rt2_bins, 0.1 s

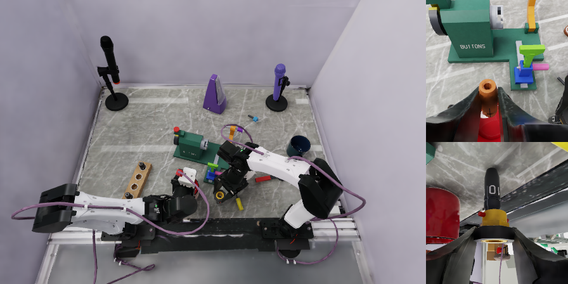R 118 -49 95, -23 23 -94, -76 -65 3, 46. L 165 74 154, 94 -25 -24, -27 -96 -4, 22. Camera -165 17 978, 51 -4 -86, -2 -100 3

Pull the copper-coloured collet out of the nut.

0 128 128 128 128 128 128 255 128 128 128 128 128 128 255
